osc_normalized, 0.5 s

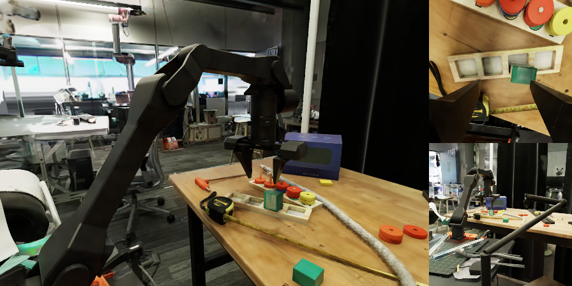R 419 45 86, 1 0 -100, 30 -95 0, 63. Camera 36 -327 283, 54 81 -21, 83 -56 -2

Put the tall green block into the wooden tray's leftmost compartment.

[0.025, -0.059, -0.013, -0.046, -0.016, -0.020, -0.49]
